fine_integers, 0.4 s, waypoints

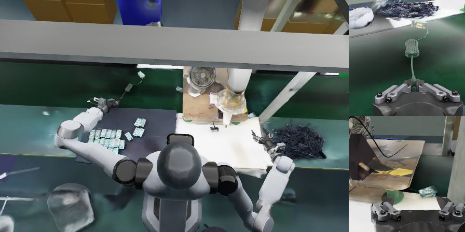R 385 -551 118, 90 19 -38, 21 -98 0, 85. L 634 451 33, 78 -34 -53, -40 -92 -1, 9. Camera -146 21 1279, 46 0 -89, 4 -100 2
38500,-55116,11813,-25049,-2616,-16767,8482,63402,45065,3342,25335,-5378,14150,901

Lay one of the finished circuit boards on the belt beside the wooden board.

41540,-58913,7623,-25802,-1794,-16530,7984,63644,50243,1951,27358,-718,15003,0
